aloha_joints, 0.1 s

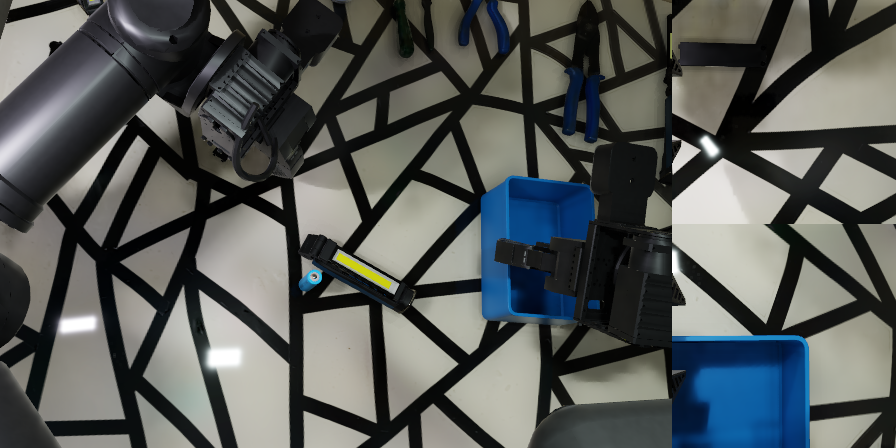R joints -33 -72 60 -149 -127 9 -84, 288 -201 126, 30 -3 -95, -10 -99 0, 42. L joints -58 35 -58 -87 139 84 79, 422 113 93, 10 -7 -99, -61 -79 -1, 41. Camera 150 204 853, 23 -22 -95, -5 -97 22
[-1.017, 0.611, -1.014, -1.520, 2.422, 1.469, 1.383, 0.38, -0.572, -1.255, 1.041, -2.595, -2.208, 0.150, -1.468, 0.39]

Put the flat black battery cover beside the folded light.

[-1.127, 0.538, -1.084, -1.314, 2.225, 1.550, 1.139, 0.37, -0.572, -1.255, 1.041, -2.595, -2.208, 0.150, -1.468, 0.39]
